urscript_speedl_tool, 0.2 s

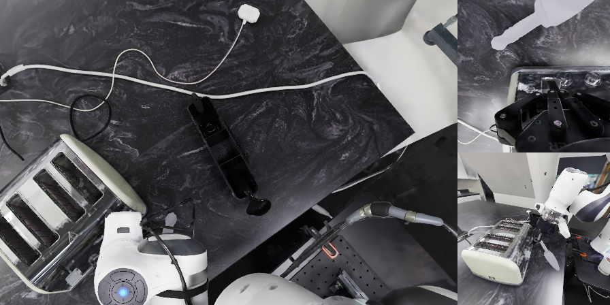R -232 933 20, -24 94 24, -70 1 -72, 0. Camera 1029, 0 97 22, 100 0 0

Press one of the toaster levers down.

speedl(in_tool([0.002, 0.001, 0.007, 0.00, 0.00, 0.00]), a=5)
rq_move(255)
